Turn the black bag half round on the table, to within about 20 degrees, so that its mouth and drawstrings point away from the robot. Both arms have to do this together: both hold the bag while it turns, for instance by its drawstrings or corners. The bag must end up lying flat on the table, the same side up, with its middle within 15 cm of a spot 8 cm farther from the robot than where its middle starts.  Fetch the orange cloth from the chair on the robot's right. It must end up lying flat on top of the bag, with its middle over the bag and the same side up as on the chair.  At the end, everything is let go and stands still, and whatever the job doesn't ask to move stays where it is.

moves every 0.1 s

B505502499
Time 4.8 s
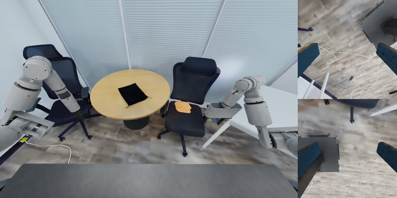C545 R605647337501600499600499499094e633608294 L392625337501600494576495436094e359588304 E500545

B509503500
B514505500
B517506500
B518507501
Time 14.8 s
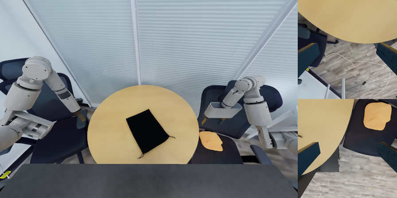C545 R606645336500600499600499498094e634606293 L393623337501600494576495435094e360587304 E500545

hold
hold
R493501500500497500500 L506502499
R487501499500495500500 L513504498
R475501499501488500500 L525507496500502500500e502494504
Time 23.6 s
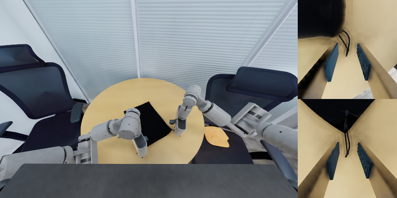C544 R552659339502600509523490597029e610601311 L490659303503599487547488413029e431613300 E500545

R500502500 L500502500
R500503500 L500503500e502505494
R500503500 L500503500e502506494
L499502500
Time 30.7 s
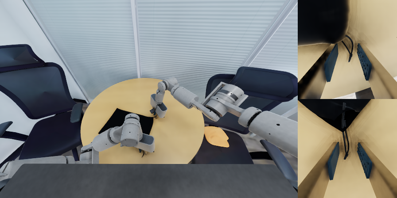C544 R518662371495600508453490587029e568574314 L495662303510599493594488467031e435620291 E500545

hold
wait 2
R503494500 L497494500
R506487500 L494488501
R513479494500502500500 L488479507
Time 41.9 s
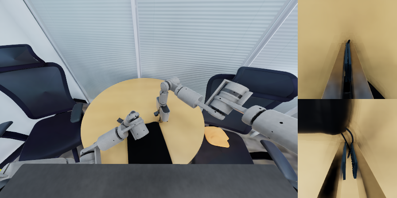C544 R528662359502600494476506597007e574575317 L454661345461586533550489586000e435622288 E500545

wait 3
R499500500500501500526
R499500500500501500526
R499500500500500500518
hold
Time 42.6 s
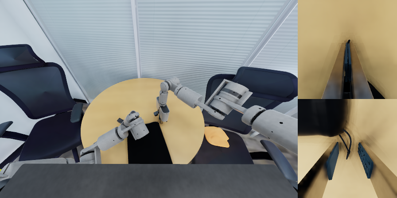C544 R527662359502600495479506598031e574575317 L455661345462586533550490586000e435622288 E500545

hold
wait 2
R502493500
R505485500
R516477498
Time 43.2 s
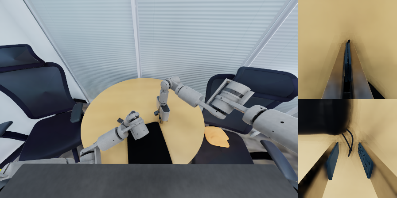C544 R527660358502600494478506597031e575575317 L455661345462586533550490586000e435622288 E500545

R526472497
R542475495 L499500504
R553478492 L498500509
R560483491 L495500518500499500500
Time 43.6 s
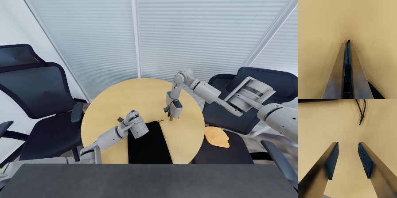C544 R546647356501600495478505597031e599575321 L455661348462587533550489586000e435621290 E500545

R560487491500502500500 L493500524500498500500
R561491491501503499509 L490499532500497500500
R561493490502503499509 L489499538500496500500e490478528
R561494490502504499511e553506485 L488499542500496500500e489474531
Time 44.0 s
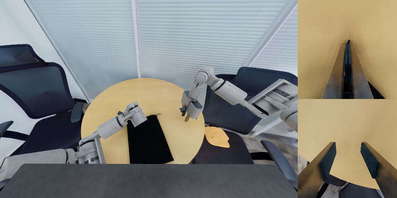C544 R571643352502600497482503598042e624576318 L451661362461587531546490588000e433614298 E500545

R561495490501504498507e550505482 L487499543500497500500
R561496490501505498510 L488498542501497500500
R561495490502505498508 L488498541501496500500
R561494490502505498510 L489499537500496500500e498464525
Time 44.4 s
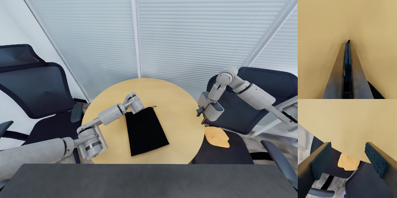C544 R597641348505600499488501599056e645576309 L445661379459587529541490590000e432602308 E500545

R561494489502505498507 L491499533e499463523
R561495489503505498508 L492498527500498500500
R561495490503506498506 L494499521
R561495490502506499506 L498499515
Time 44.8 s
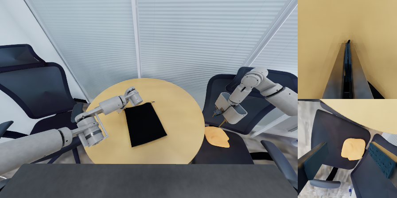C544 R623638344508600502496498600067e663572295 L442661390458586527539490592000e433590314 E500545

R561495489502505499500 L498499510501499500500
R561499489503505498500 L499499505501499500532
R560503489503505498500 L500500501500500500532e498493504
R558513489502505499500e522497461 L501501500500500500524e497494504
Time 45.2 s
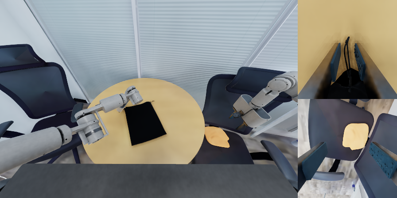C544 R647639339510599506501494600069e675568279 L443661391458587528539489592027e434587316 E500545

R556522490502505499500e518499464 L500500500500500500510
R548535490501504499500 L499493500
R540544492501504499500 L499488500
R528553494501503499500 L498477499
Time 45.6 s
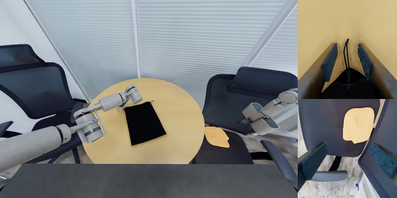C544 R666654337511599508507491599069e680569268 L442657391458587528538489592033e432586317 E500545

R519558495 L495469498
R510560496 L483463495
R503561498 L472460492
R500556499 L459469488
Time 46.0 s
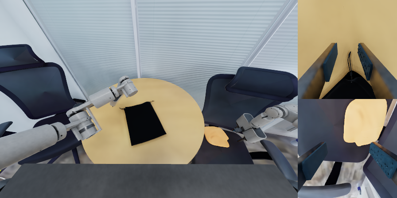C544 R670676336511599509508491599069e679576267 L435643389458586528538489592033e424586319 E500545

R499551499 L452478484
R499542499 L446487482
R499534499 L446491482
R499525500 L447493483
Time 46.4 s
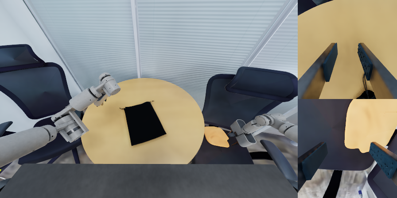C544 R670695336511599508508491599069e675585270 L411634382458586528538488592033e402594317 E500545

R499518500 L449493483
R500509499 L455493484
R500503500 L461494486
L469496489
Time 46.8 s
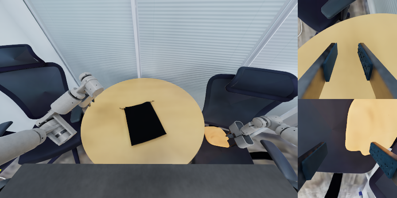C544 R670699336511599508508491599069e674587271 L393631376458586528538488592033e386596314 E500545

L475497490e473496494
L483498493e479494496
L489499495
L495501497
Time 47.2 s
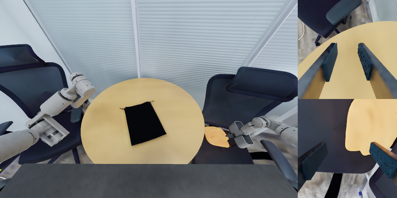C544 R670699336511599508508491599069e674587271 L385630374458586528537489592033e379595312 E500545

L500502498
L502502499
L502502499
L502501499
L502501499
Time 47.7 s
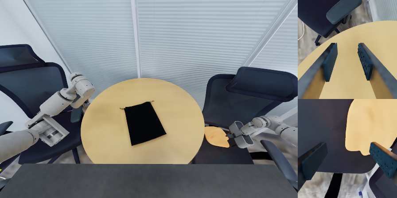C544 R670699336511599508508491599069e674587271 L385630374458587528538489592033e379595312 E500545

hold
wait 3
R500501499e500501500 L500502500e501501500
R499502500e500502500 L500503500e500502500
R500502500e500503500 L500502500e500502501
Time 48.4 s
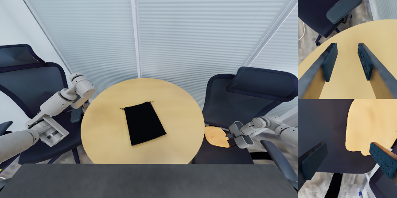C544 R670699335511599508508491599069e674587271 L386631373458587527538489592033e379596312 E500545

R500503500e501503500 L500502500e501502501
R500503499e501503500 L500503500e500503501
R499503500e501503500 L500503500e500503502
R500503500e502503500 L500503500e500503502
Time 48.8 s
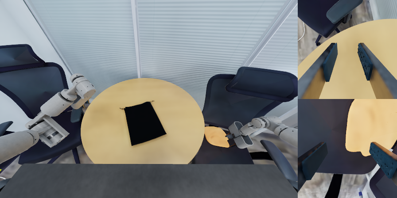C544 R670700335511599508508491599069e673588271 L386632373458587527538490592033e379596311 E500545

R500503500e502503500 L500502500e500503503
R500502500e503503500 L500502500e500504503
R500502500e503503500 L500503500e499504503
R500503500e503503500 L500503500e499504503
